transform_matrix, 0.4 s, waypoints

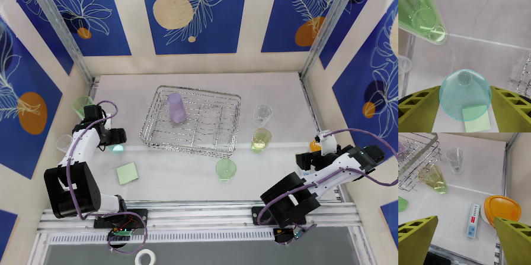R 184 -417 171, 68 18 -71, 24 -97 -1, 93. L 305 366 96, 40 7 -91, 18 -98 1, 75. Camera -191 -7 950, 52 0 -85, -2 -100 -1
right matrix: 0.692 0.243 0.680 0.184 0.169 -0.970 0.176 -0.417 0.702 -0.007 -0.712 0.171; gripper: 0.093
left matrix: 0.898 0.183 0.400 0.305 0.170 -0.983 0.070 0.366 0.406 0.005 -0.914 0.096; gripper: 0.075

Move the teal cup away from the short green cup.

right matrix: 0.685 0.253 0.683 0.184 0.173 -0.967 0.185 -0.417 0.707 -0.009 -0.707 0.171
left matrix: 0.896 0.189 0.402 0.303 0.174 -0.982 0.075 0.366 0.409 0.003 -0.913 0.098; gripper: 0.034
